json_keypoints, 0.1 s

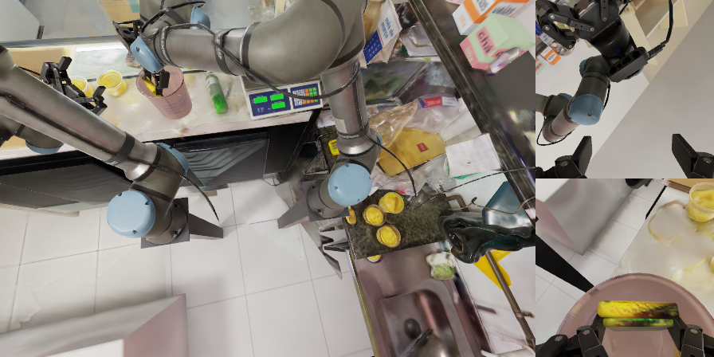R 472 290 141, -28 42 -86, 85 53 -1, 69. L 380 387 301, 34 -77 55, 61 62 49, 88. Camera -116 4 751, 29 -12 -95, -15 -99 8
{"right": {"points": [505.9, 238.7, 244.0, 434.5, 265.8, 141.2, 510.3, 313.3, 140.0]}, "left": {"points": [339.7, 479.0, 235.6, 412.9, 420.4, 327.7, 347.0, 353.8, 275.0]}}

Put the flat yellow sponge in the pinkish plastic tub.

{"right": {"points": [505.9, 238.9, 223.4, 451.2, 276.4, 120.4, 493.1, 302.7, 119.6]}, "left": {"points": [340.0, 479.1, 235.4, 413.1, 420.3, 327.6, 347.0, 353.8, 274.8]}}
